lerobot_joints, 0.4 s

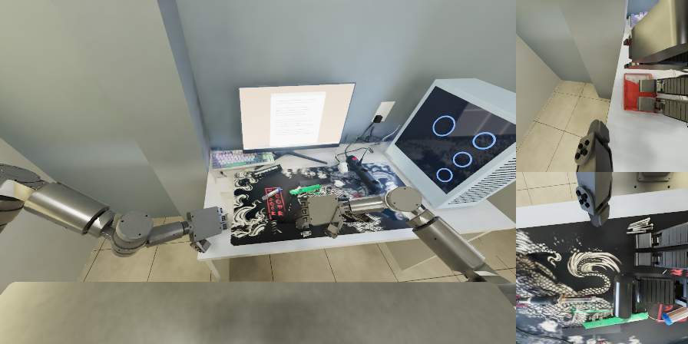R joints -81 72 -119 103 70 -62 103, 388 -244 37, 4 -28 -96, -59 -78 21, 59, tips -61 -58 142, -74 -124 140, -51 -144 139, -5 -90 65. L joints -147 -62 -143 -107 -142 -45 115, 370 203 36, 11 57 -82, 82 -51 -24, 67, tips -60 74 136, -70 147 128, -48 174 130, -11 105 32. Torso joints 37. Base. Camera 57 -1 695, 69 -1 -72, 0 -100 1
{"right_j1.pos": -81.4, "right_j2.pos": 72.2, "right_j3.pos": -118.9, "right_j4.pos": 102.7, "right_j5.pos": 70.0, "right_j6.pos": -62.4, "right_j7.pos": 103.5, "right_grip.pos": 47, "right_thumb_x.pos": -60.5, "right_thumb_y.pos": -57.9, "right_thumb_z.pos": 142.3, "right_index_x.pos": -73.8, "right_index_y.pos": -124.0, "right_index_z.pos": 140.5, "right_middle_x.pos": -50.9, "right_middle_y.pos": -144.5, "right_middle_z.pos": 139.4, "right_ring_x.pos": -5.4, "right_ring_y.pos": -90.3, "right_ring_z.pos": 65.2, "left_j1.pos": -147.0, "left_j2.pos": -61.9, "left_j3.pos": -143.1, "left_j4.pos": -107.4, "left_j5.pos": -142.3, "left_j6.pos": -45.4, "left_j7.pos": 115.4, "left_grip.pos": 52, "left_thumb_x.pos": -59.5, "left_thumb_y.pos": 73.6, "left_thumb_z.pos": 135.6, "left_index_x.pos": -69.9, "left_index_y.pos": 147.1, "left_index_z.pos": 128.1, "left_middle_x.pos": -48.2, "left_middle_y.pos": 173.8, "left_middle_z.pos": 129.9, "left_ring_x.pos": -11.0, "left_ring_y.pos": 104.6, "left_ring_z.pos": 32.3, "t1.pos": 37.2, "forward.pos": 0.0, "left.pos": 0.0, "turn_left.pos": 0.0}

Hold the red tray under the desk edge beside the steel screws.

{"right_j1.pos": -81.4, "right_j2.pos": 72.2, "right_j3.pos": -118.9, "right_j4.pos": 102.7, "right_j5.pos": 70.0, "right_j6.pos": -62.4, "right_j7.pos": 103.5, "right_grip.pos": 49, "right_thumb_x.pos": -60.1, "right_thumb_y.pos": -57.9, "right_thumb_z.pos": 142.2, "right_index_x.pos": -73.6, "right_index_y.pos": -123.7, "right_index_z.pos": 140.3, "right_middle_x.pos": -51.1, "right_middle_y.pos": -144.9, "right_middle_z.pos": 139.5, "right_ring_x.pos": -5.5, "right_ring_y.pos": -90.2, "right_ring_z.pos": 64.7, "left_j1.pos": -145.3, "left_j2.pos": -62.3, "left_j3.pos": -141.2, "left_j4.pos": -111.2, "left_j5.pos": -141.8, "left_j6.pos": -50.8, "left_j7.pos": 117.4, "left_grip.pos": 54, "left_thumb_x.pos": -59.5, "left_thumb_y.pos": 73.3, "left_thumb_z.pos": 135.9, "left_index_x.pos": -69.8, "left_index_y.pos": 147.0, "left_index_z.pos": 128.1, "left_middle_x.pos": -48.1, "left_middle_y.pos": 173.7, "left_middle_z.pos": 129.9, "left_ring_x.pos": -11.0, "left_ring_y.pos": 104.6, "left_ring_z.pos": 32.3, "t1.pos": 37.2, "forward.pos": -0.2, "left.pos": -0.1, "turn_left.pos": 0.0}
